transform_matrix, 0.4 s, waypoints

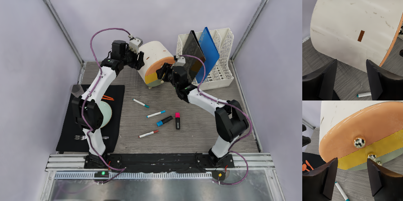R 461 -32 216, 90 37 -22, 24 -85 -47, 54. L 509 97 256, 69 -55 -47, -63 -78 0, 53. Camera -160 8 963, 50 3 -87, 0 -100 -3
right matrix: 0.362 0.236 0.902 0.461 -0.376 -0.848 0.373 -0.032 0.853 -0.474 -0.219 0.216; gripper: 0.054
left matrix: 0.365 -0.625 0.690 0.509 -0.296 -0.781 -0.550 0.097 0.883 -0.004 -0.470 0.256; gripper: 0.053

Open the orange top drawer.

right gripper: 0.056
left matrix: 0.394 -0.625 0.674 0.509 -0.305 -0.781 -0.546 0.098 0.867 0.009 -0.498 0.243; gripper: 0.054
